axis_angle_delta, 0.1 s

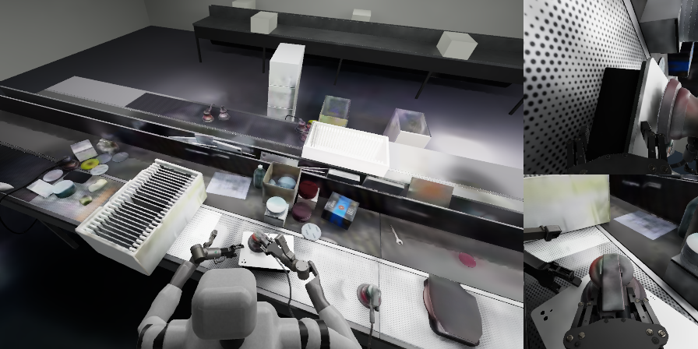R 463 -114 167, 70 66 -28, 69 -73 1, 39. L 466 25 64, 35 -73 -59, 23 -54 81, 72. Camera -123 -56 1286, 70 -4 -72, -2 -100 3

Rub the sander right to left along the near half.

right position: 3.1 2.5 0.7; rotation: 0.20 -0.98 0.02 1.8; gripper: 0.0
left position: -1.2 0.7 -2.5; rotation: 0.77 0.62 -0.13 3.9
